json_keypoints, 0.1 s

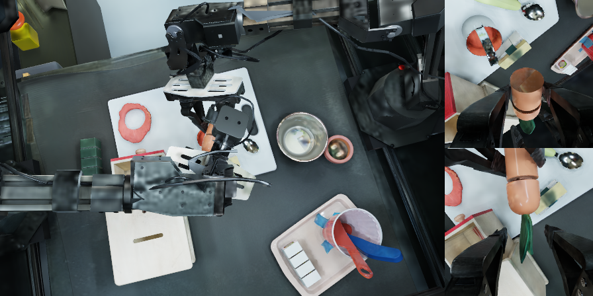R 46 -6 157, -36 2 -93, 54 82 -20, 44. L -23 33 140, 54 14 -83, 41 82 40, 35. Camera 156 -8 769, -21 7 -97, 26 96 1
{"right": {"points": [89.2, -7.8, 268.9, 28.4, -31.4, 163.3, 63.0, 20.4, 150.9]}, "left": {"points": [-87.9, 16.1, 239.4, -12.0, 55.7, 150.9, -34.6, 10.4, 128.5]}}

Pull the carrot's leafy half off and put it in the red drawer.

{"right": {"points": [89.1, -6.4, 261.8, 27.9, -31.9, 156.7, 62.3, 20.7, 143.5]}, "left": {"points": [-87.8, 16.1, 239.4, -14.0, 51.6, 148.8, -32.5, 14.5, 130.5]}}
